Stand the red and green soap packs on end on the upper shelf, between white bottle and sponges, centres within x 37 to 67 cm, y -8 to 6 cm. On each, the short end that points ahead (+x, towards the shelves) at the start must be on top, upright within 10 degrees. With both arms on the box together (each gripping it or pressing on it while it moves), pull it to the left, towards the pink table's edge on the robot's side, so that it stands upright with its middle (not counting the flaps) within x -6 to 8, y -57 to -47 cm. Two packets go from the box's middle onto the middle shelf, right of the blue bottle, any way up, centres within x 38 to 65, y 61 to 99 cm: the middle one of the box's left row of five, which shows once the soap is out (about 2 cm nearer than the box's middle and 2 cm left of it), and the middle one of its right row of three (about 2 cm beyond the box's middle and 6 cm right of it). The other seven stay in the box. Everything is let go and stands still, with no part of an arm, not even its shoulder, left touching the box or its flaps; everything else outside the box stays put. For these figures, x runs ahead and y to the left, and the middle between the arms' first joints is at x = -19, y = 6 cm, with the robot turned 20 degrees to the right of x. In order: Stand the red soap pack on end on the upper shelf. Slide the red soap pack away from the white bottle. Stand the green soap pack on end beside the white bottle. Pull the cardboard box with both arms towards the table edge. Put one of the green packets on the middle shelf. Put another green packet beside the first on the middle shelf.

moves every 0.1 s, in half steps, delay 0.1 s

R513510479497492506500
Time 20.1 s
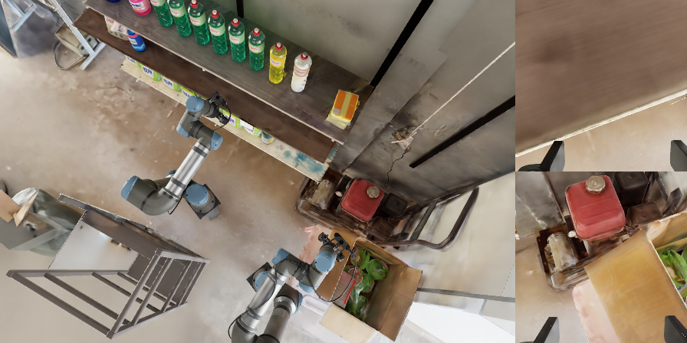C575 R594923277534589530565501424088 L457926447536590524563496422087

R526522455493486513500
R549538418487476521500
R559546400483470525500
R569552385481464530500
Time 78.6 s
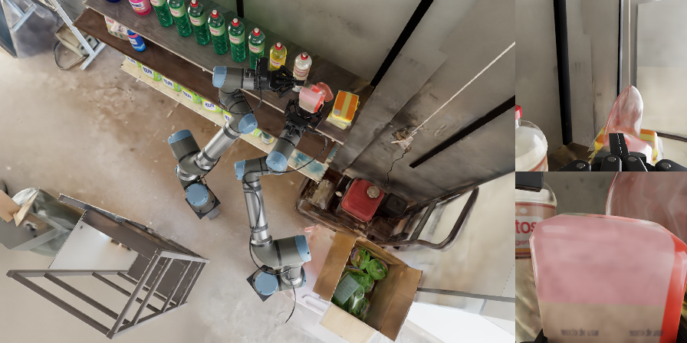C575 R557811413550501587587500450087 L546783413600506495495501400000

L516502499
L514502500
L514502500
L508502500
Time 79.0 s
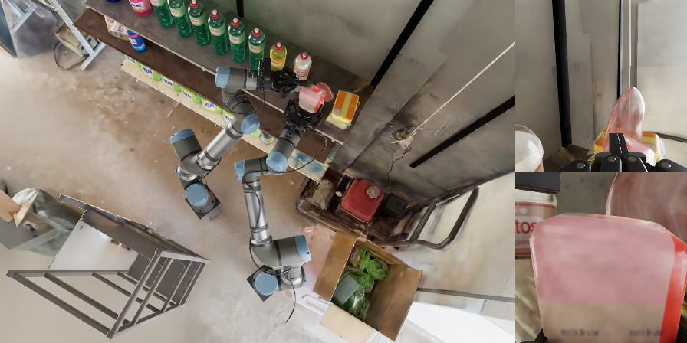C575 R557811413550501587587500450087 L548784413600506495495500400000

L507500499
L507500499
L510500499
L508500500
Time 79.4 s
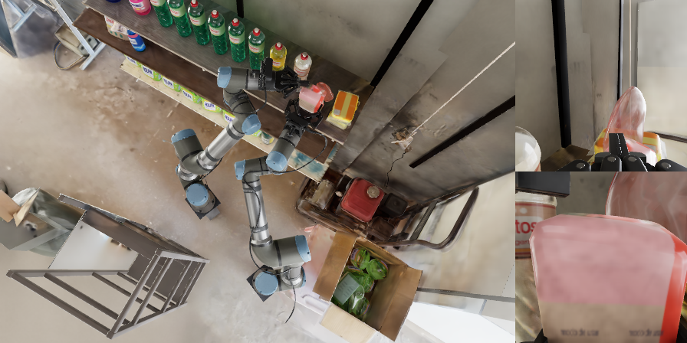C575 R557811413550501587587500450087 L550784413600506495495501400000

L508500500
L507500499
L507502499
L506502500
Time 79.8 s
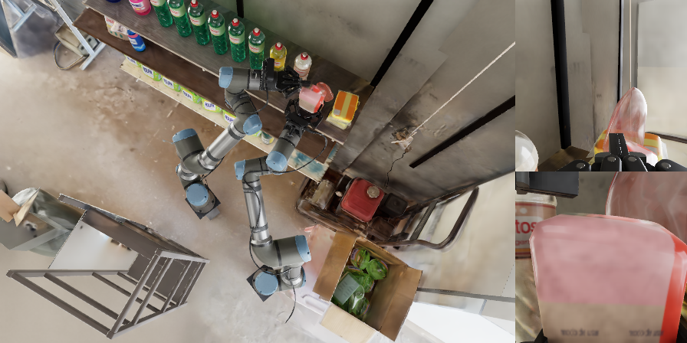C575 R557811413550501587587500450087 L551784413600506495495501400000

L506502500
L507502499
L507500499
L507500499
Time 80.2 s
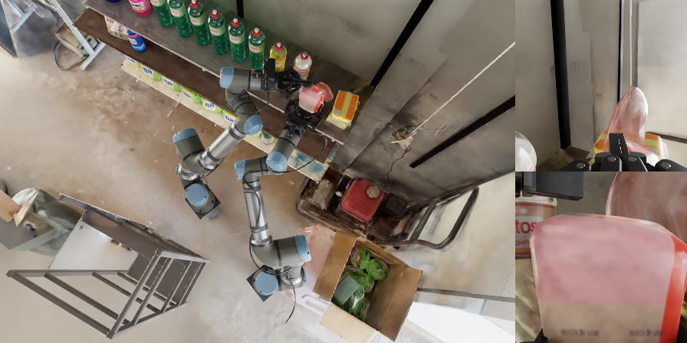C575 R557811413550501587587500450087 L552784413600506495495501400000

L506500500
L506500500
L506500500
L504500499
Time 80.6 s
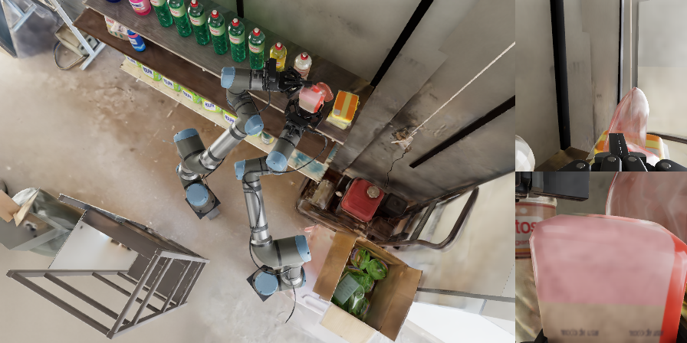C575 R557811413550501587587500450087 L553784413600506495495501400000

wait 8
L501502501
L501506501
L503508503
L500508503
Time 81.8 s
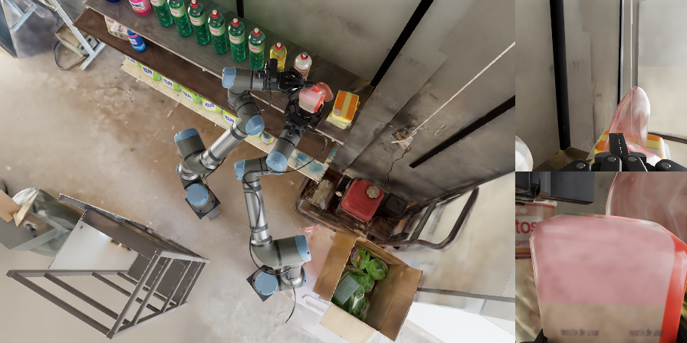C575 R557811413550501587587500450087 L554785413600506495495500400000

L499504501
L497506503
L499504504
L499506504
